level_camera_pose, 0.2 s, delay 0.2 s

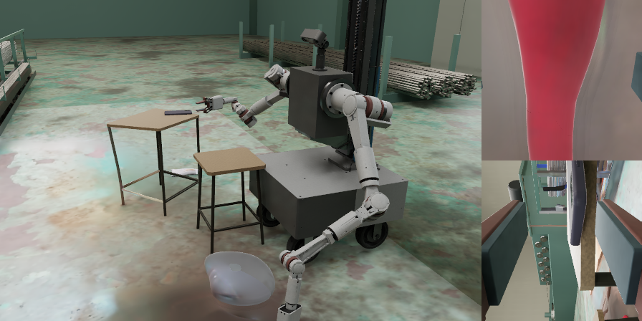R -267 596 2613, -71 1 -71, 1 100 1, 39. L 124 1039 1010, -14 97 -21, 59 25 77, 78. Camera 1142, 0 34 94, 100 0 0
R433649903429501429501600501039 L531760502486597479559525577078

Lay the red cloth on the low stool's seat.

R433649903429501429500600501040 L530766501486597479559525577078
